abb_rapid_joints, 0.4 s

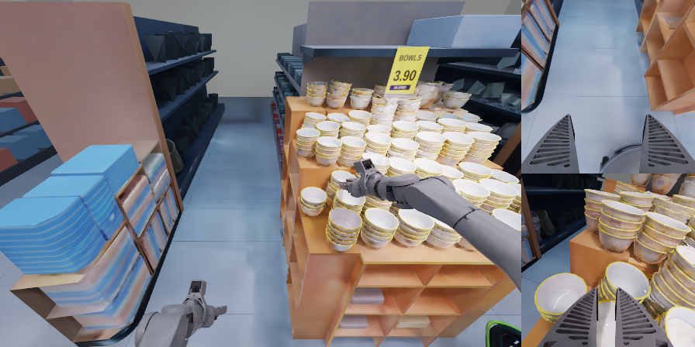R joints -20 -49 -31 -86 44 -36 -1, 788 -330 200, 84 10 -53, 25 -95 21, 30. L joints 68 -1 0 -102 0 54 0, 437 220 -130, 49 -1 -87, 0 -100 2, 119. Base. Camera 56 23 723, 84 0 -55, 1 -100 0
T_ROB_R: MoveAbsJ [-20.1,-49.1,-31.0,-85.8,44.0,-35.7,-1.5], vmax, fine, tool0;
T_ROB_R: g_MoveTo 30.1;
T_ROB_L: MoveAbsJ [68.0,-0.7,0.1,-101.7,-0.2,54.0,0.0], vmax, fine, tool0;
T_ROB_L: g_MoveTo 119.3;
Set_base [0.0,0.0,0.0];

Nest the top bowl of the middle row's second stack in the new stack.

T_ROB_R: MoveAbsJ [-26.4,-54.7,-16.8,-90.1,39.6,-43.5,8.7], vmax, fine, tool0;
T_ROB_R: g_MoveTo 31.6;
T_ROB_L: g_MoveTo 119.2;
